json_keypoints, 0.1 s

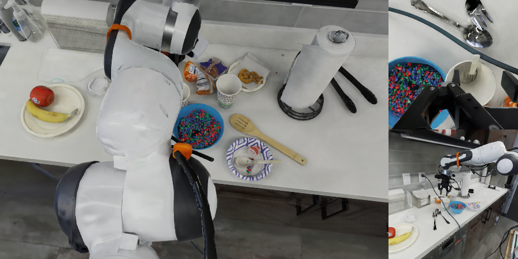R 705 27 177, -8 20 -98, 97 26 -3, 58. Camera 162 -67 915, 45 1 -89, 2 -100 0
{"arm": {"points": [715.1, 3.8, 294.5, 668.0, 17.5, 178.3, 742.9, 37.4, 176.2]}}

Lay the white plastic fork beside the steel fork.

{"arm": {"points": [711.6, 6.2, 278.7, 678.6, 36.9, 165.6, 718.0, 50.5, 165.4]}}
